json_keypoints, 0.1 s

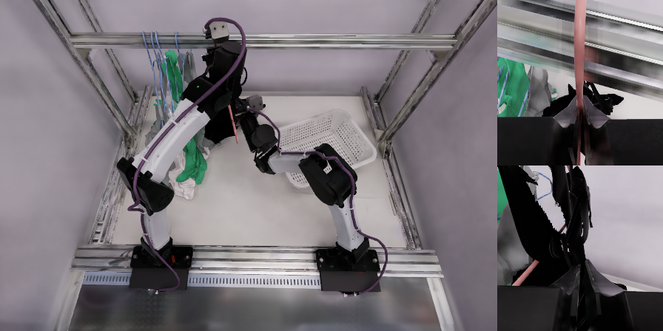R 471 67 273, 85 37 37, 42 -91 -5, 6. L 464 106 419, 94 25 -21, 27 -96 6, 4. Camera -178 4 957, 50 2 -87, 2 -100 -1
{"right": {"points": [368.7, 21.8, 228.8, 465.4, 78.5, 273.7, 476.4, 54.8, 272.3]}, "left": {"points": [350.2, 75.6, 444.1, 466.8, 94.5, 420.0, 460.3, 117.7, 418.4]}}

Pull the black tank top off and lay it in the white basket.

{"right": {"points": [372.3, 14.8, 209.4, 472.4, 73.5, 241.5, 481.1, 55.4, 241.3]}, "left": {"points": [341.3, 77.2, 441.9, 456.3, 100.4, 414.7, 450.7, 119.6, 414.7]}}
